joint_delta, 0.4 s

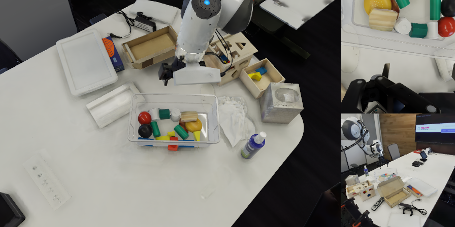R joints 17 53 6 -77 -20 131 154, 707 242 210, 10 -12 -99, 84 -53 14, 88. Camera 1058 588 941, -31 -34 -89, -74 67 0

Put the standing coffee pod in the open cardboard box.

R552667443741566429526500
